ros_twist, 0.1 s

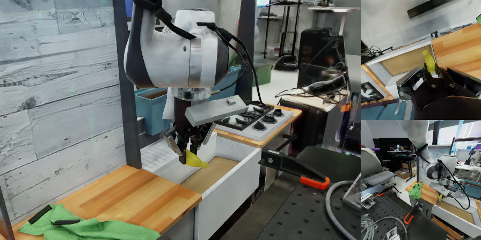R 593 -198 65, 8 -6 -99, 28 96 -3, 25. Camera 180 321 434, 60 -71 -38, -76 -64 0

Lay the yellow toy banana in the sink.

twist: {linear: {x: 0.007, y: -0.067, z: -0.023}, angular: {x: 0.02, y: 0.00, z: -0.11}}
gripper: {position: 0.000}
